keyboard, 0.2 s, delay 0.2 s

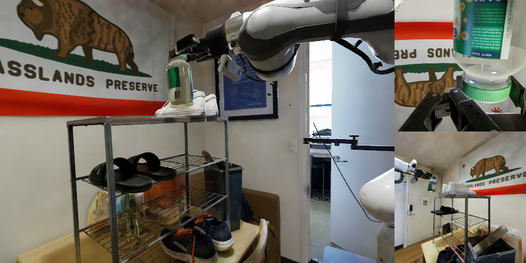R -55 -202 599, -87 11 47, -48 -1 -88, 58. Camera 608, 0 5 100, 100 3 0

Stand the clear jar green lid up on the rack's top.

> a18 w8 x40
